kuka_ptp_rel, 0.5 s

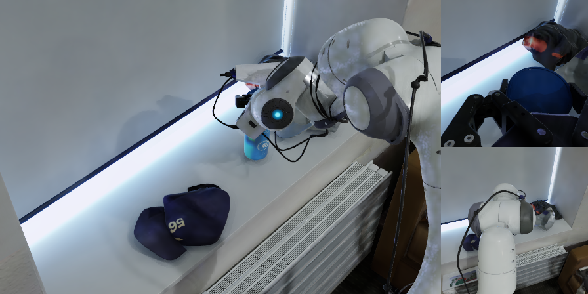R joints -6 31 -5 -101 -122 162 -46, 767 -152 211, 75 -44 -49, -50 -87 2, 78. Camera -168 588 1081, 63 -41 -66, -55 -84 0

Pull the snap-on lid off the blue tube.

PTP_REL {A1 0.05, A2 0.03, A3 -0.05, A4 0.06, A5 0.12, A6 0.09, A7 -0.07}
GRIP(36.8)
